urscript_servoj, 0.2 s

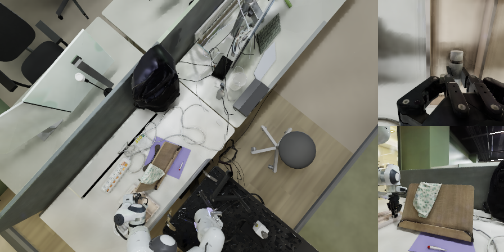R joints 14 34 10 -126 -14 161 34, 488 227 22, 0 0 -100, 0 100 0, 22. Camera 484 -412 1295, 4 -5 -100, -77 -64 0
servoj([0.2412, 0.6012, 0.1677, -2.2060, -0.2516, 2.8021, 0.6014])
rq_move(192)

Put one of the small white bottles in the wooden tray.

servoj([0.2416, 0.6016, 0.1677, -2.2039, -0.2518, 2.7971, 0.6014])
rq_move(244)
